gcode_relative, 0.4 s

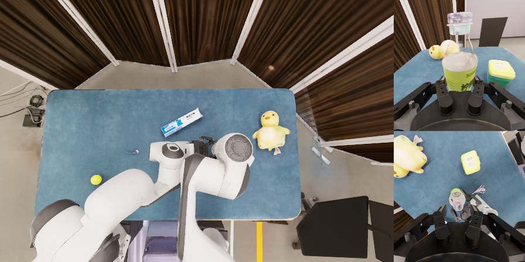R 460 -248 248, 0 0 -100, -83 55 0, 56. L 469 -248 97, 10 -92 -39, -100 -9 -5, 55. Camera 435 -140 1048, 13 0 -99, 7 -100 1

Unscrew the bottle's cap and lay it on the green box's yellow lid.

T1 G91 G1 X-0.4 Y0.2 Z-10.1 A0.0 B0.0 C0.0 S48.0
T2 G91 G1 X-0.3 Y-0.2 Z0.0 A0.0 B0.0 C-0.1 S15.4
